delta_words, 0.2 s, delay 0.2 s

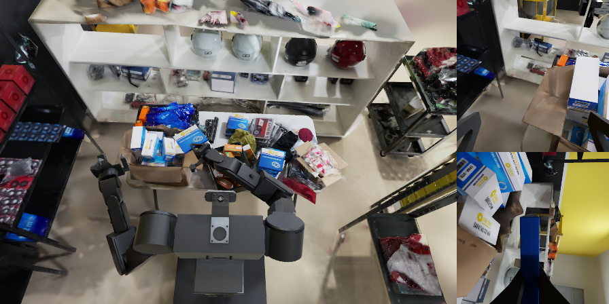R -142 1041 633, -76 17 62, -14 -98 11, 9. L -507 1037 553, -31 33 89, 95 -1 33, 99. Camera 1439, 2 87 50, 100 -2 0

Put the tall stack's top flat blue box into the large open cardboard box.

R left 63 down 2 near 5 ccw 3 close 9 L right 0
